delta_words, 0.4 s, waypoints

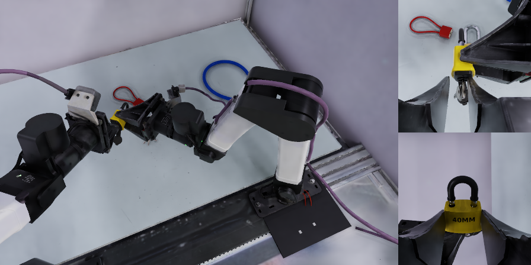R -204 540 370, -88 1 48, 1 100 0, 43. L -231 526 338, 27 35 90, 96 0 -29, 21. Camera 700, -1 86 51, 100 1 0

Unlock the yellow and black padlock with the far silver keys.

R right 3 down 4 away 8 cw 2 tipright 1 close 43 L right 4 up 17 near 10 tipnear 1 cw 1 open 1
